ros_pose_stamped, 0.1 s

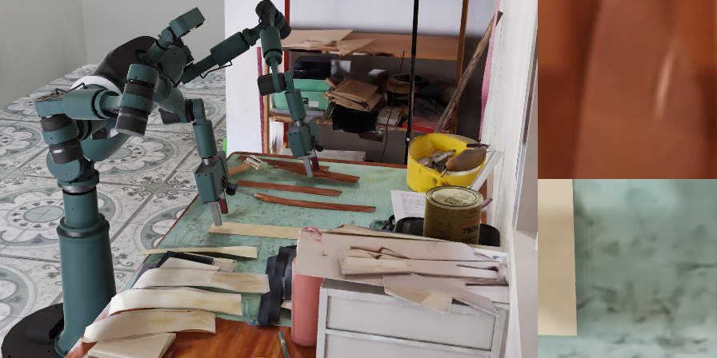R 343 -250 66, 17 2 -99, 9 -100 0, 62. L 489 188 35, 28 -2 -96, -10 -100 -1, 50. Camera 905 -1932 891, -23 89 -38, 97 25 0
right_pose: {position: {x: 0.3433, y: -0.2502, z: 0.0657}, orientation: {x: -0.995, y: -0.045, z: -0.084, w: 0.004}}
right_gripper: {position: 0.0620}
left_pose: {position: {x: 0.4892, y: 0.1881, z: 0.0351}, orientation: {x: 0.989, y: -0.049, z: 0.140, w: 0.001}}
left_gripper: {position: 0.0502}

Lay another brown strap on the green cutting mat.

right_pose: {position: {x: 0.3433, y: -0.2504, z: 0.0657}, orientation: {x: -0.995, y: -0.045, z: -0.085, w: 0.003}}
right_gripper: {position: 0.0606}
left_pose: {position: {x: 0.4764, y: 0.2255, z: 0.0264}, orientation: {x: 0.989, y: -0.039, z: 0.141, w: 0.006}}
left_gripper: {position: 0.0338}
